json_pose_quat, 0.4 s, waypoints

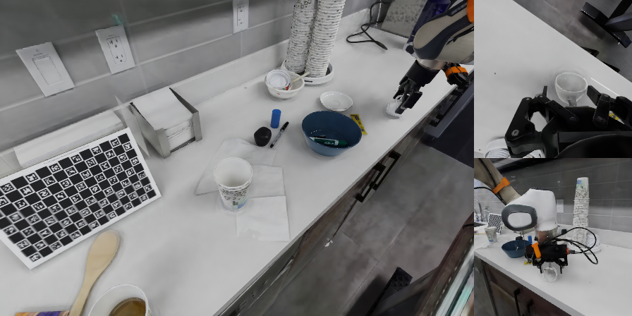R 466 -317 33, 11 2 -99, -52 85 -4, 84. Camera 267 607 556, 52 -44 -73, -64 -77 1
{"arm": {"position": [0.466, -0.317, 0.033], "rotation": [0.055, -0.271, 0.961, -0.003], "gripper": 0.084}}

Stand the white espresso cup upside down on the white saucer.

{"arm": {"position": [0.460, -0.317, 0.027], "rotation": [-0.126, -0.259, 0.957, -0.035]}}
